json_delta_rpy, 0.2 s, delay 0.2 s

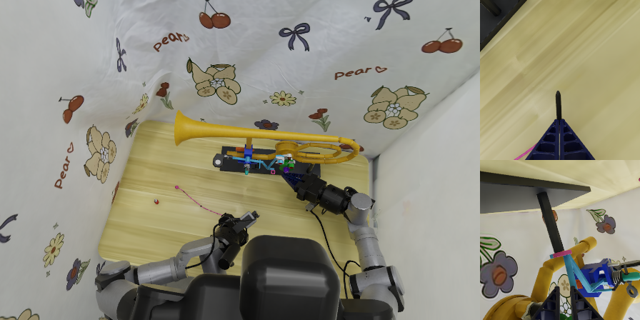R 497 -90 127, 47 82 -31, -79 55 27, 11. L 336 55 68, 64 -32 -70, -66 -70 -29, 3. Camera 20 56 1292, 41 2 -91, 7 -100 1

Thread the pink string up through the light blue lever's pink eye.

{"right": {"grip": 0.10}, "left": {"position": {"x": 26.0, "y": -13.6, "z": 0.1}, "rotation": {"roll": -2.7, "pitch": -4.6, "yaw": 0.1}, "grip": 0.00}}
